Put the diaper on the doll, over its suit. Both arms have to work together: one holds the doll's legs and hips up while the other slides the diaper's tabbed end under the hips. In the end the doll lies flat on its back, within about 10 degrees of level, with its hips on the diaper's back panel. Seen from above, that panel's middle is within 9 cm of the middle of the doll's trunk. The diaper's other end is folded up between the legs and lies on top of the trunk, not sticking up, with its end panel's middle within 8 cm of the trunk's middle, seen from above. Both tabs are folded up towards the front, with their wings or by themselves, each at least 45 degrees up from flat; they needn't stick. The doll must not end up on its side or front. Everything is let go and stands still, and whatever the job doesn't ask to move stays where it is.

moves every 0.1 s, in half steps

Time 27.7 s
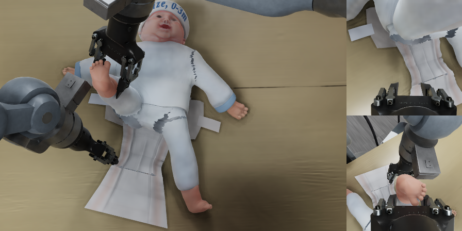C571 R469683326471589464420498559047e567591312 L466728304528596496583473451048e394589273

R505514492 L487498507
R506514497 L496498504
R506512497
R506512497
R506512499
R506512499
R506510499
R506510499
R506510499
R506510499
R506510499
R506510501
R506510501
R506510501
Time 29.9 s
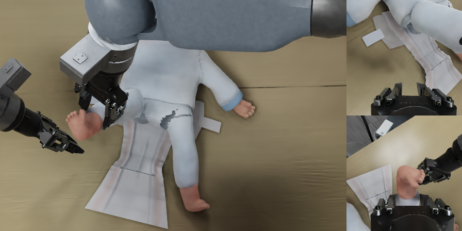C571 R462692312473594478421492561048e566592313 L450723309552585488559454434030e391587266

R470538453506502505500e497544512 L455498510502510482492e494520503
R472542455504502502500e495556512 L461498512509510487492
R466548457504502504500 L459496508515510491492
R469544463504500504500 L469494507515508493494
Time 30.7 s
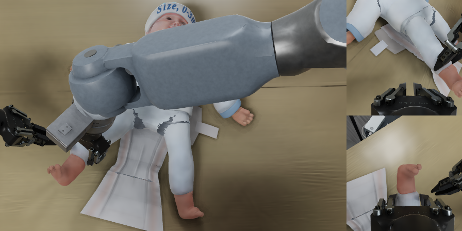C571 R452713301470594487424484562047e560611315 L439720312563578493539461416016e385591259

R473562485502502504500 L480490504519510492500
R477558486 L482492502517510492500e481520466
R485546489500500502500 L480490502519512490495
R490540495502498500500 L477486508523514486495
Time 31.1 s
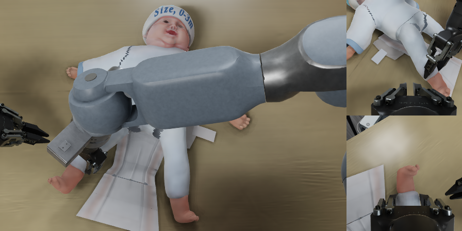C571 R449724299469594489423483562047e560631314 L435717312568574498527472408013e382595254

R494540497e502570484 L473486506523514486494
R492538497500498502500 L471488507525514488500
R494520497500496502524 L471488505525514488500
R496504498500498502524 L472488503523516486500
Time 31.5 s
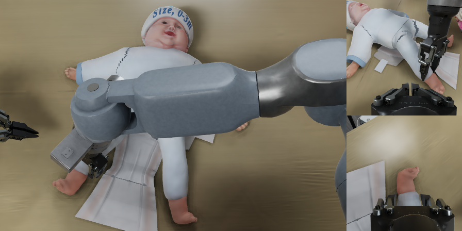C571 R449730298469594488422482561059e561640312 L431713313574567501513487402006e380599249

R498468502500500500518 L476490504521514488495
R502438504500500500505 L476494504517508492495e490530479
R499422508e504426518 L478494502515508491500e488532477
R499454506e500432516 L486498503511504495500
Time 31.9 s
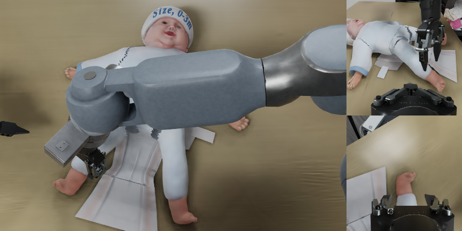C571 R449719298469594487423483561070e562634313 L427711314579561502504499400000e378603247

R529474513 L492502501
R557480509
R551478511 L500500500500498498506
R550488505e546456504 Le494516483
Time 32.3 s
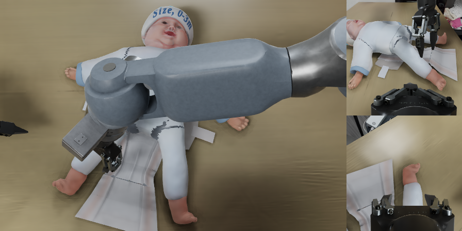C571 R458716300469594488423483561070e570627315 L427711314579561503504500400000e378604246

R560496506e554452501 Le494518481
R575502515 L496502498
R550500507
R540504504506494497500
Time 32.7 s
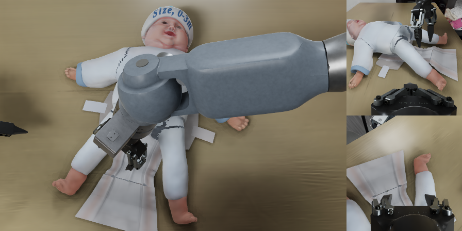C571 R470716301470595488422483560070e580621314 L426711314579561504504500400000e377606245

R542506504509490493500e508458501
R536504503507492493500e504460500
R522506506513486489500 Le495514485
R516512502518480484500 Le495516485
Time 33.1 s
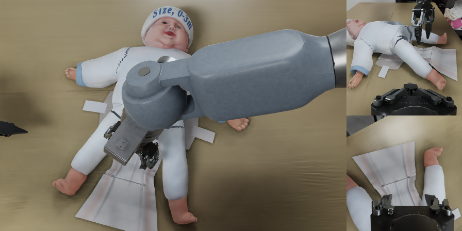C571 R476718302478597493416485552070e578614315 L426711314579561503504500400000e377607244

R515512495518478480500
R516510500520478480500
R516510503518480482500
R514510501515482485500
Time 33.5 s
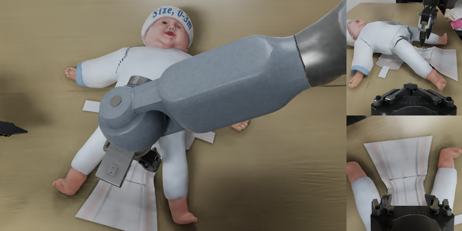C571 R479720300492600503408491538070e567608316 L426711314579561504504500400000e377608243

R510508503513486487500e470502499
R506504503507492493500e490516501
R500504496505494494500
R506504501509490491500
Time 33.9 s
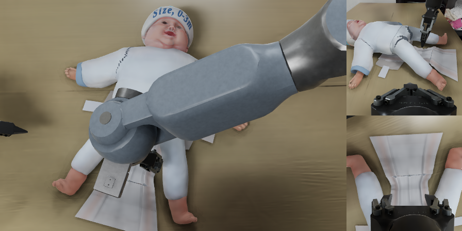C571 R481721300498600509405496531070e562610316 L426711314579561504504500400000e377608243

R508506501511486489500 Le497510490
R508506503509490491500e496546502 Le497512490
R501504494
R496502498
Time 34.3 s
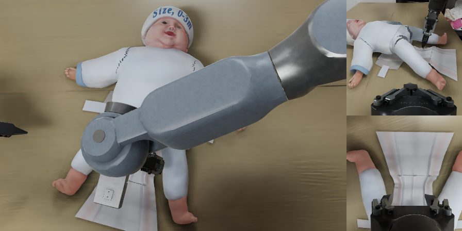C571 R482722300503599513403500525070e560614316 L426712314579561503505500400000e376609242

R498498504
R498498504
R498498504
R498500504
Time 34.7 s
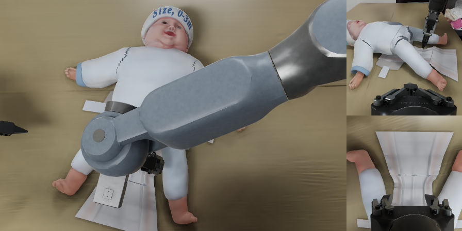C571 R482722300503599513403499525070e560615316 L426711314579561504504500400000e376609242

hold
hold
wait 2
R489526489 L500502500500500500490
R478550476
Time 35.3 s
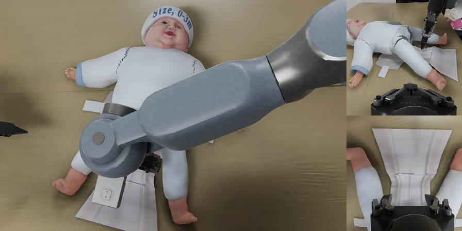C571 R481725301502599516403499524070e560620315 L426712314579561503504500400000e376610242

R481558462
R485546470496504502500
R488538481
R495530489e500554484
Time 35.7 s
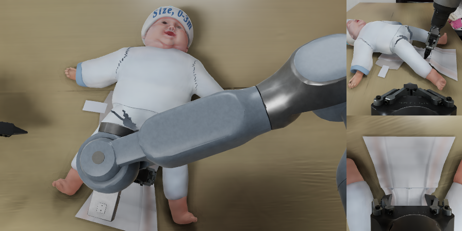C571 R478734296502599515403498526070e561639312 L426712314579561503504500400000e376610242

R499524490
R500512498500500498460
R500504500500500498460
R499502494498500500460e498496502
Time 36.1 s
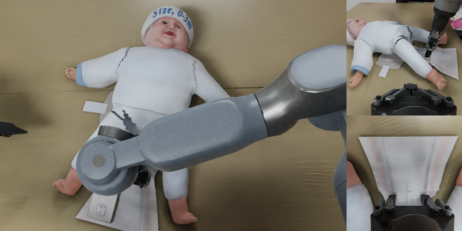C571 R478736296503599514403499526049e561644310 L426712314579561503504500400000e376610242

R500500496498500500460e498490504
R500500496500500500460
R500502498500500500460
R504488504484500504490 L515500493
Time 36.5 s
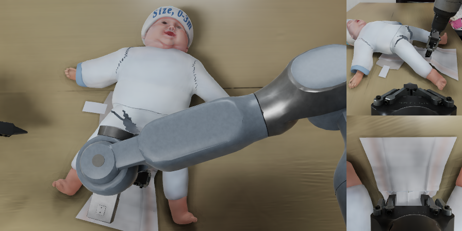C571 R478736295502599512403499525049e562643311 L427712314579561504504500400000e376610241

R505472511467500509490 L530502485500500496500
R504466522465504511490e549458515 L536500477501500492500
R504468524465504511490e535448515 L534502477499500492500
R507466533467502509490 L534504475499500492500
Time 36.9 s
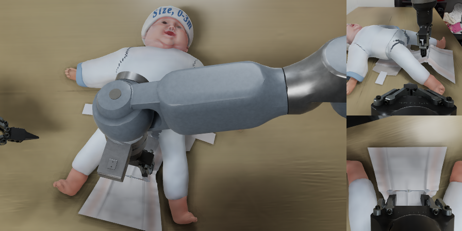C571 R479729296495599484403499525049e570638312 L433712311582558504504500400000e376610239

R505470533467502509490 L536504477499500492500e496516478
R503474532465504509490e516474505 L534504475499500494500e496516478
R503476530463504511490e505468509 L534502477501500494500
R506480539471504507490 L532502479501500494500
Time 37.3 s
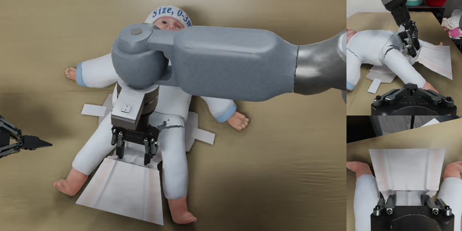C571 R480724301489590459403499525049e573635313 L440713307584554504504500400000e375612237

R505488533477504506490 L528502481501500494500
R502490520479502506490e487482505 L522502484
R501494512488502503490e487464509 L511502489
R502496518496502500490 L509500491498498498500
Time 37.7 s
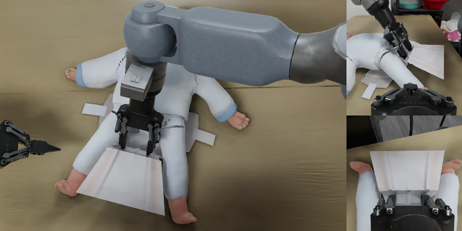C571 R480722304485584448404500526049e572632314 L444713305585552504504501400000e375613236

R501496510494500501490 L509502491
R501496508492500503490e487474505 L509502491498500496500
R499496508492502503490e483466506 L509502491
R503496514496502500490 L509504491e499508492
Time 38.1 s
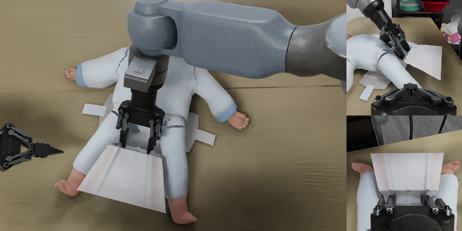C571 R480721305484581443404500526049e570629314 L446713304586550504504500400000e375613235

R501496512494502501490 L513502491e499508492
R501498506 L509500493500498498500
R500500504e487474505 L503500494
Re487472505
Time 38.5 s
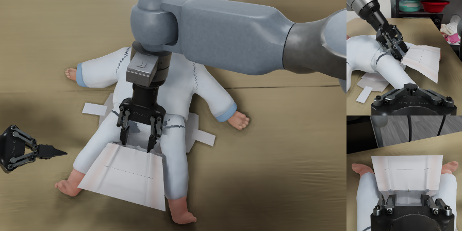C571 R481721305483579441404500527049e568627315 L448713303587550504504500400000e375614234

R501498508
R500498504
hold
hold
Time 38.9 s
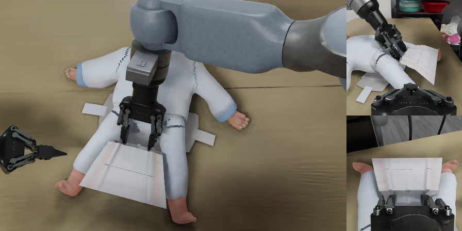C571 R481721306483579441404500527049e568626315 L448713303587550504505500400000e375614234

hold
hold
hold
hold
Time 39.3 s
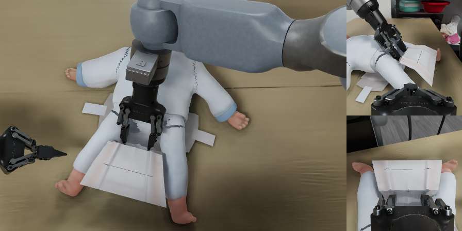C571 R481721306483579441404500527049e568626315 L448713303587550504505500400000e375614234

hold
hold
hold
hold
